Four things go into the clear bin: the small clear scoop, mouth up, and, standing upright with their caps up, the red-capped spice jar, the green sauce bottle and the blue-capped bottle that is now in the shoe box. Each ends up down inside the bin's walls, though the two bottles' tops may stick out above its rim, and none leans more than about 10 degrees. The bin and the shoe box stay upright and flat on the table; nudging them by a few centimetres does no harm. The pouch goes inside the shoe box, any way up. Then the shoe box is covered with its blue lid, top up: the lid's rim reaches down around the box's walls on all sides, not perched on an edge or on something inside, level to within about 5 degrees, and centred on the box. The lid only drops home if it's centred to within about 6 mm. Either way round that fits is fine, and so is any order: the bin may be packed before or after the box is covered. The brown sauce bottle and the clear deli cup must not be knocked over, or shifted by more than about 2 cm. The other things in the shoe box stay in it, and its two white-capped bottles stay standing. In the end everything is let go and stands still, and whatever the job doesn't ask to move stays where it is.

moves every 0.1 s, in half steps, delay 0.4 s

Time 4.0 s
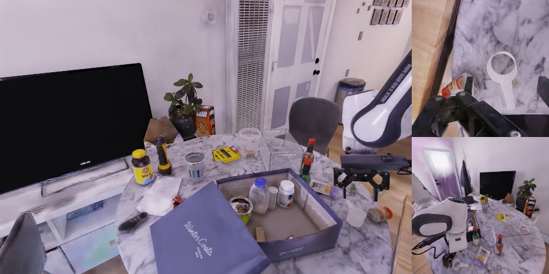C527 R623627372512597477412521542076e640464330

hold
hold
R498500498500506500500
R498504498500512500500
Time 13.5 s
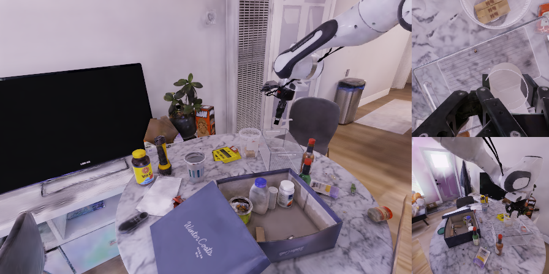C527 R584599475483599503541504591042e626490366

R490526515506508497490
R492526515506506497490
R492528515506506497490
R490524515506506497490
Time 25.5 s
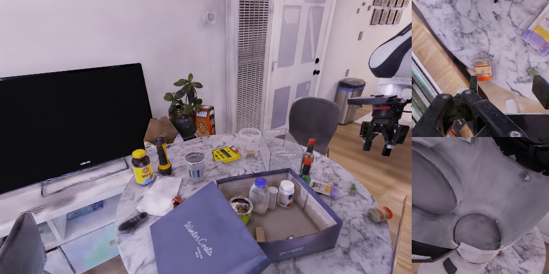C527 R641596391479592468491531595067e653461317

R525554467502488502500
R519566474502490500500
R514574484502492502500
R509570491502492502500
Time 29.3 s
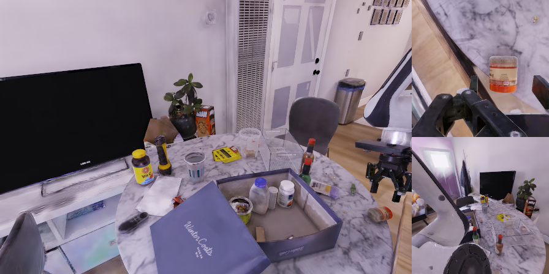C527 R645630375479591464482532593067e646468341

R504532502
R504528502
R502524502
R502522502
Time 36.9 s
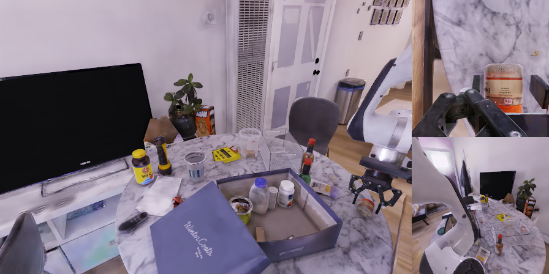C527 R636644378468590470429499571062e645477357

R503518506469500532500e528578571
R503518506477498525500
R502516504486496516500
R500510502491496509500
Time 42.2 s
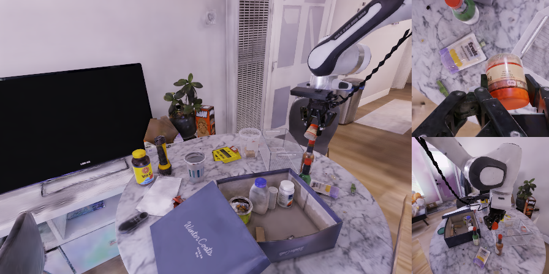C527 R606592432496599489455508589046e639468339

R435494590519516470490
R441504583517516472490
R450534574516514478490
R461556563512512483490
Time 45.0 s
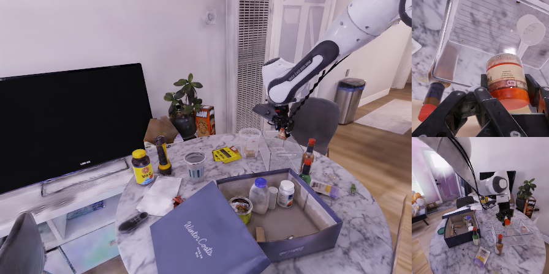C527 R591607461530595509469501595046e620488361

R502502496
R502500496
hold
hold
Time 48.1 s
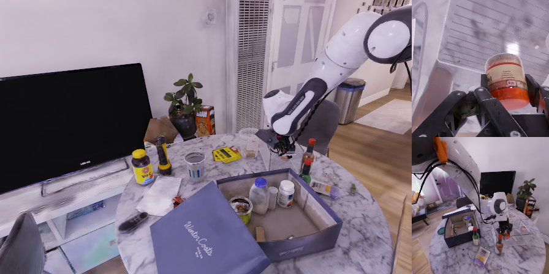C527 R597638461534594510470501595046e614502370

R498510516
R498508514
R498508514
R498508514
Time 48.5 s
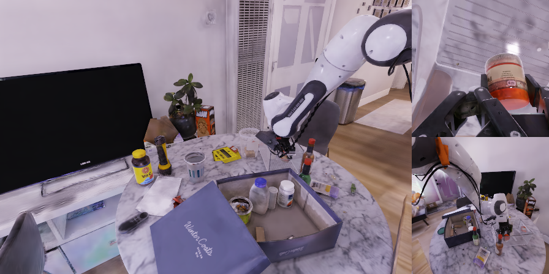C527 R597640461534594510470501595046e614504370

R499508512502500500516
R499506508500500500516
R500502504500500500516
R500500502500500500510
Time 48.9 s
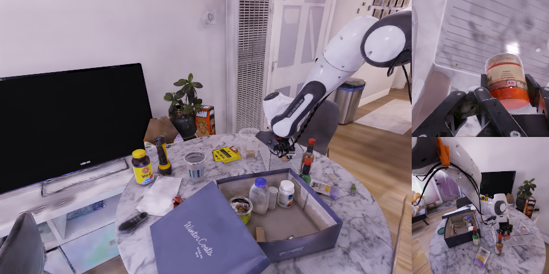C527 R597640462534594510470501595046e613504370

hold
hold
R502500496
R502500496
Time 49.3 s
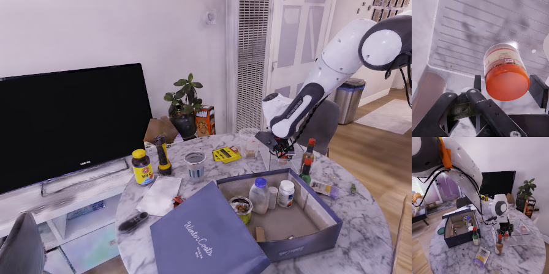C527 R597641463534593511470500595060e613506371

R502500496
R502500496
R502500496
R502500496
R502500496
R502500496
R502500496
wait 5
R500484500
R500470498
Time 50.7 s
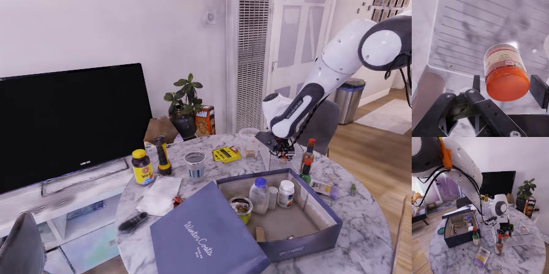C527 R597641463534593510470500595062e613506371

R500432498
R500396498
R499362488498498500500
R496340478496494500500
R478344448492480503509
R461354422489470505509
R451392403487464505507
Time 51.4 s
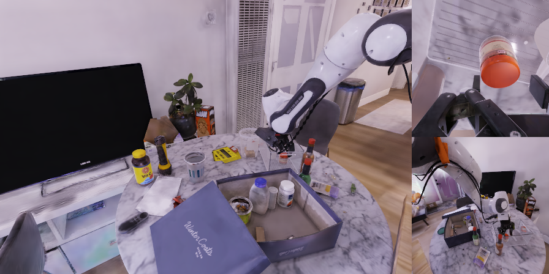C527 R597634465534593511471499596062e614502369

R450424395487462505500
R455450400487462505500
R457464402487460505500
R458468408487460507500
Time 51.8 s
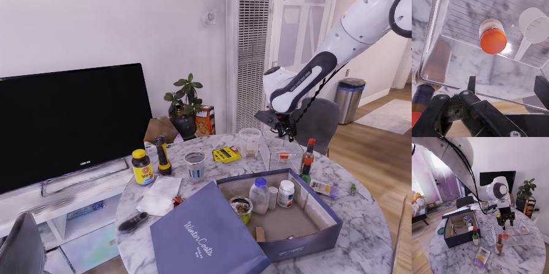C527 R594614463533594513466499594071e618491363

R457470416489462509500
R453470417489462511500
R449470417489460511500
R449470419489462513500
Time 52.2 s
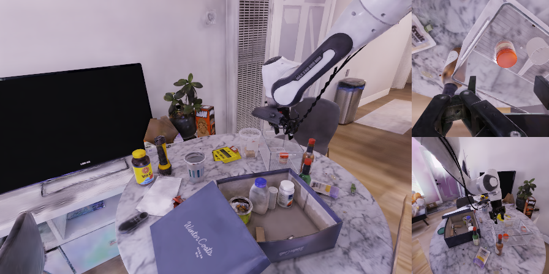C527 R585604448528595512448504585070e621480353

R447470417489462513500
R447468417489462513500
R449470421489462513500
R449470421489462513500
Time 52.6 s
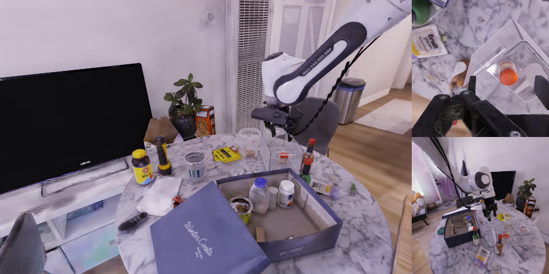C527 R578601437524596512433507574070e623475346

R447468419489462513500
R449470423491464513500
R447470421491462513500
R445468419489462513500
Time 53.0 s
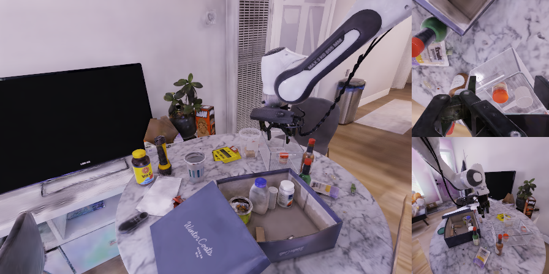C527 R571598426518598511420508560070e626472341

R447470423489464513500
R447468423489462513500
R447468423489462511500
R450470425491464511500
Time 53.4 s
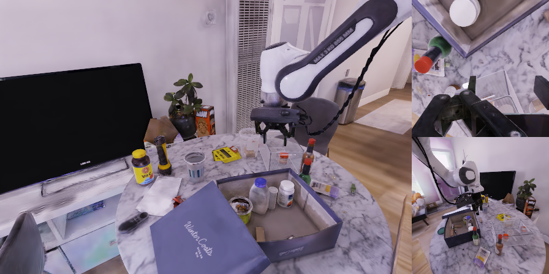C527 R564595416514599509412508547070e627469336

R447478421489462511500
R449488419489462511500
R454494427489466509500
R464512446491474509500
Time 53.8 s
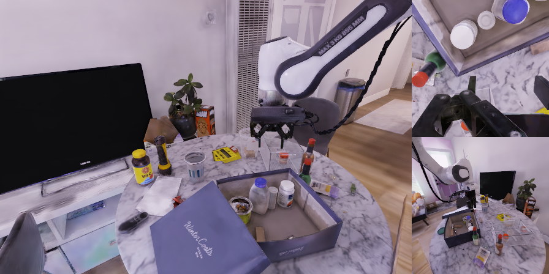C527 R555591403507600506404505527070e629467331

R474524465493482509500
R480532480495488509500
R481534488497490508500
R479534492497492506500
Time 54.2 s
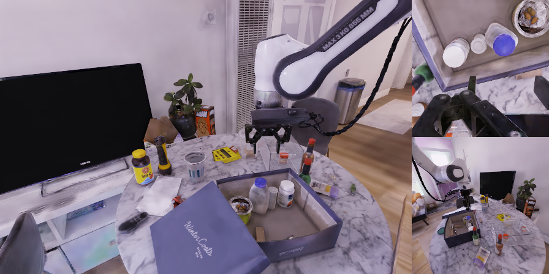C527 R548590392504600503401504510070e629466328

R477526494497494506500
R477522496497494506500
R480520500497496506500
R480520502499496506500
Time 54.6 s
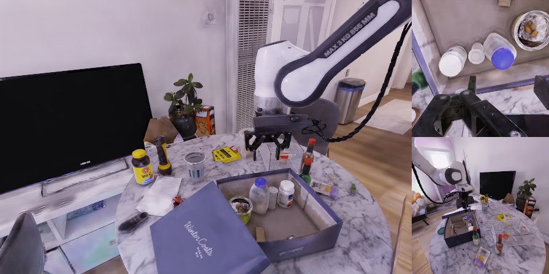C527 R547594388503600502400503505070e628466328

R482522502499496506500
R482520502499496506500
R484514504499496506500
R484508504499496506500
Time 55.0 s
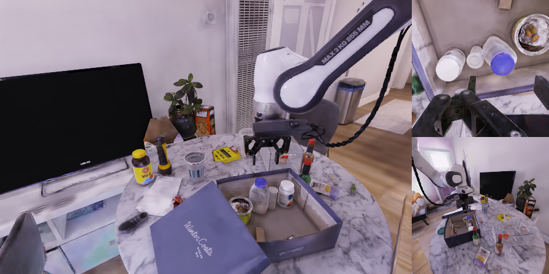C527 R547597387503600501400503503070e627467329

R484504504499498506500
R484502504499498506500
R484502504
R486502504
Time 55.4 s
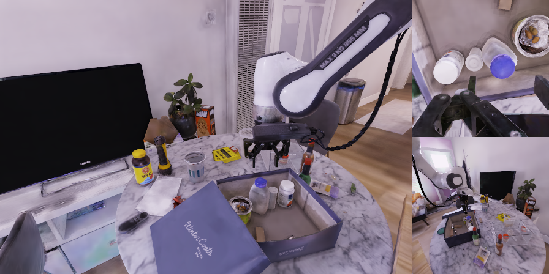C527 R547600387503600500400503503070e626468330

R490502503
R494500503
R496500502
R496498502
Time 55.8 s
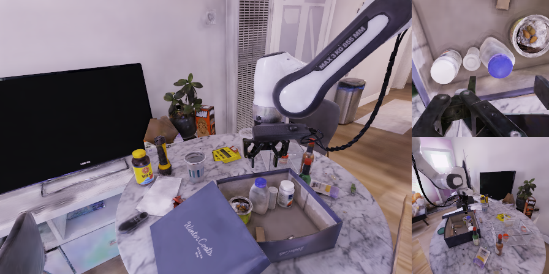C527 R546600387501600500400501502070e626468330

R496498502
hold
hold
hold
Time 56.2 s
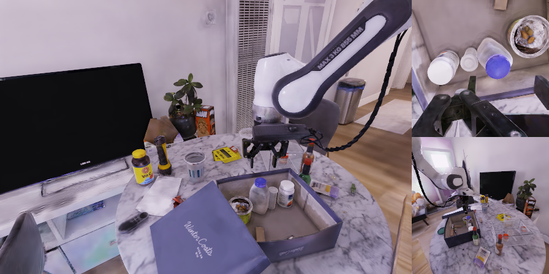C527 R545600388500600500400500502070e625468331

hold
hold
hold
hold
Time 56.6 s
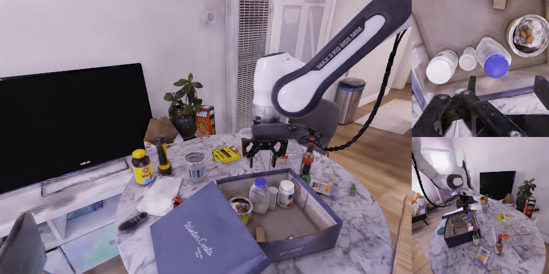C527 R545600388499600500400499502070e625468331

R502512498
R502524500
R502548500
R500562502
R500558502
R502556504
R502546504
R502540504
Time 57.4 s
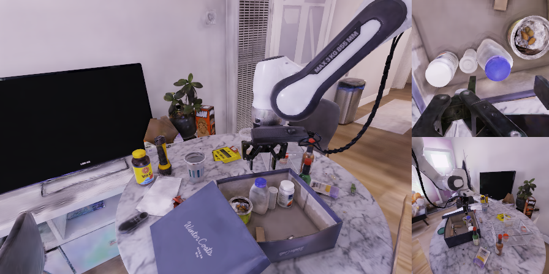C527 R545603388500600499400500502070e624469332

R502526504
R500522504
R500518504
R500518504
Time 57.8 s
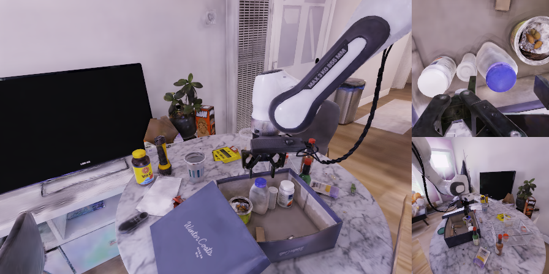C527 R545611387500600498400500502070e620472336

R500518504
R500520504
R500520502
R500516502
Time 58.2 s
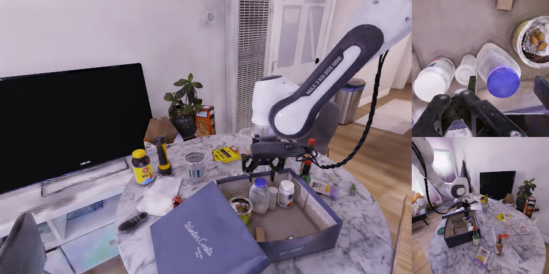C527 R545615388500600498400500502070e619473338

R500510502
R500506504506502499500
R500502504506502499500
R500500504506502499500
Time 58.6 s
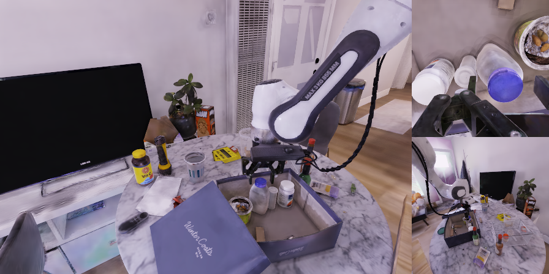C527 R545618388500600498400500501070e618474339

R500500502504502500460
R502500500502502500460
R502502498502502500460
R504502498500500500460
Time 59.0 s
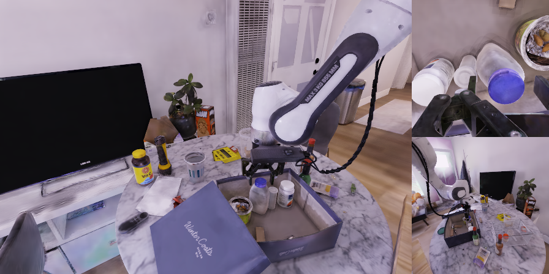C527 R545619388500600499400500501070e617475340

R504502498500500500460
R504500498500500500460
R504500498500500500460
R504500498500500500460
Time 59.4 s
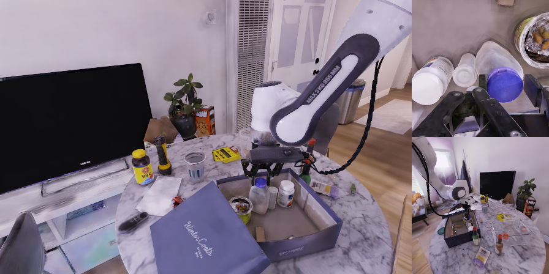C527 R544619388500600500400500502046e617475340

R504500498
R504500498
hold
hold
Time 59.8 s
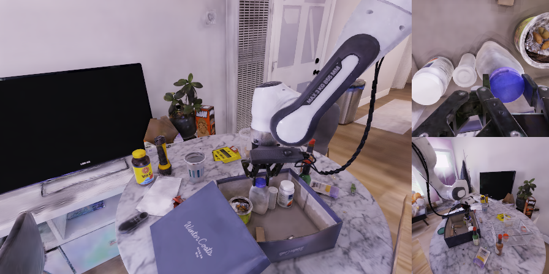C527 R545619388500600500400500502042e617475340

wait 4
R502488498
R502476498
R502440498
R502404498
R500362498
R496334498
R496320498
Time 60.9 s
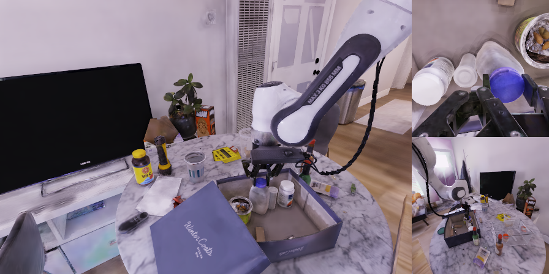C527 R545619388500600500400500502042e618474339

R496318498
R511332523496500502490
R523348546496502502490
R536390569496504502490
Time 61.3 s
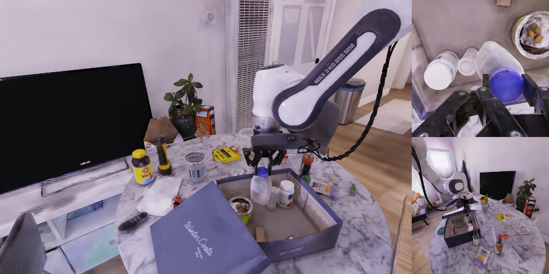C527 R546604388501600501400501504042e623469333

R541424582494506503490
R539452584494508503490
R535466585494508503490
R531468585494506503490
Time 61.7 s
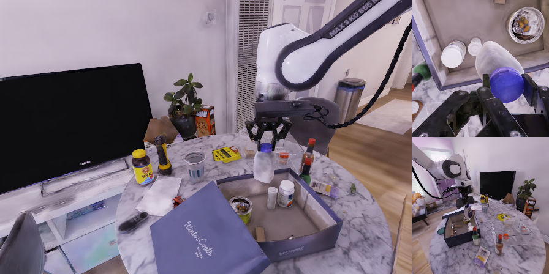C527 R548582392501600502400501506042e632464324

R528470588494506503490
R528470590494506503490
R528472592494506503490
R528472593494506503490
